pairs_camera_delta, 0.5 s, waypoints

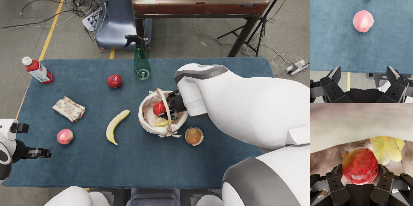R 38 24 808, -66 22 72, -20 87 -44, 64. L -436 196 637, 3 40 92, 100 -5 -1, 85. Camera 852, -3 -39 -92

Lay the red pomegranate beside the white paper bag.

R: position x=+36 y=-17 z=-42 rotation rx=+12.8 ry=-11.0 rz=-6.2 grip=-40 | L: position x=+0 y=+0 z=+0 rotation rx=+0.1 ry=+0.0 rz=+0.1
